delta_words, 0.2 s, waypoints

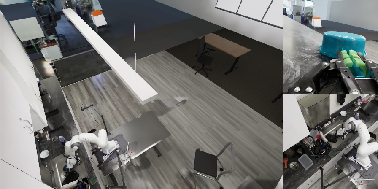R -1026 2213 1045, -3 0 100, 99 -11 3, 29. Camera 2381, 0 72 69, 100 0 0

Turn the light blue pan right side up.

R left 12 up 43 cw 4 close 28
